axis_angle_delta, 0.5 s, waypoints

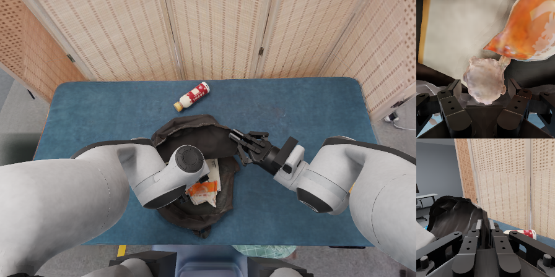R 434 -71 234, 57 82 -4, 81 -58 -12, 10. L 307 136 53, -2 27 -96, -84 -52 -14, 68. Camera 149 -22 856, 40 5 -91, 5 -100 -4

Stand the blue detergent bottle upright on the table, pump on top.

right position: 0.0 0.0 0.0; gripper: 0.0
left position: -0.9 0.4 3.2; rotation: 0.54 0.81 0.24 0.1
